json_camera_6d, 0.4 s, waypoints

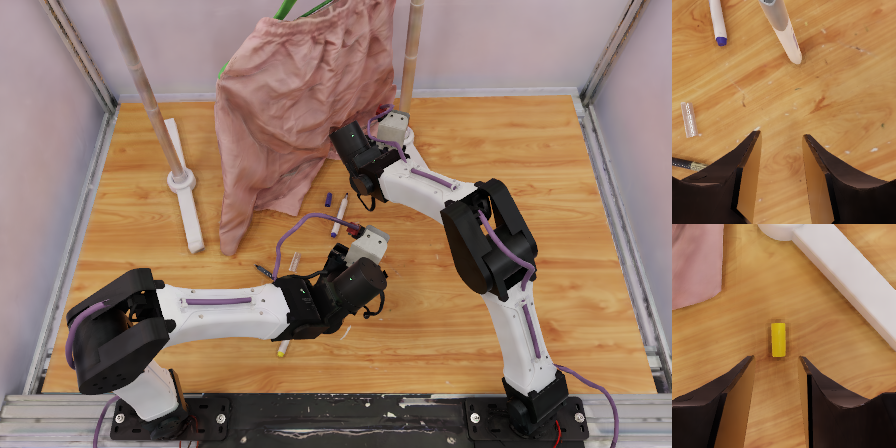R 95 -106 1124, 27 -32 91, 94 28 -18, 34. L 20 98 975, 27 -35 89, 88 48 -8, 33. Camera 979, -3 -50 -86
{"right": {"position": [0.095, -0.106, 1.124], "rotation": [0.200, -0.906, -0.373, 0.943, 0.281, -0.178], "gripper": 0.034}, "left": {"position": [0.020, 0.098, 0.975], "rotation": [0.397, -0.805, -0.440, 0.876, 0.475, -0.078], "gripper": 0.033}}

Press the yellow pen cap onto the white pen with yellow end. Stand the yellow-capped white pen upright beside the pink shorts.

{"right": {"position": [0.095, -0.106, 1.124], "rotation": [0.200, -0.906, -0.372, 0.943, 0.281, -0.178], "gripper": 0.034}, "left": {"position": [-0.054, 0.135, 0.962], "rotation": [0.431, -0.899, 0.079, 0.891, 0.409, -0.198], "gripper": 0.032}}
